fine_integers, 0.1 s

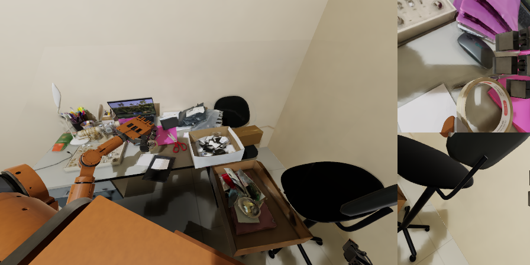R 357 -440 71, 79 -1 -61, 31 86 39, 114, tips -129 -30 147, -226 -162 111, -204 -195 108, -176 -221 95. L 512 548 75, -17 19 -97, 71 70 2, 68, tips -129 51 136, -174 142 120, -134 158 129, -108 181 117. Base. Head 22 38. Camera 78 20 644, 73 30 -62, 38 -93 -1
35671,-43991,7141,5888,21631,2779,11400,-12899,-2991,14721,-22635,-16227,11122,-20395,-19503,10790,-17602,-22091,9509,51214,54801,7484,-11206,-26806,-1692,6825,-12948,5147,13587,-17408,14200,12045,-13432,15762,12884,-10788,18124,11681,0,0,0,3840,6620

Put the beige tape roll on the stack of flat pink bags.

35664,-43999,7140,5902,21629,2768,11400,-12891,-2992,14722,-22635,-16227,11122,-20380,-19494,10804,-17588,-22082,9522,55318,54836,7580,-9455,-27354,-1673,6735,-12955,5142,13588,-17460,14232,11968,-13467,15793,12873,-10839,18176,11665,-5,5,-3,3833,6606
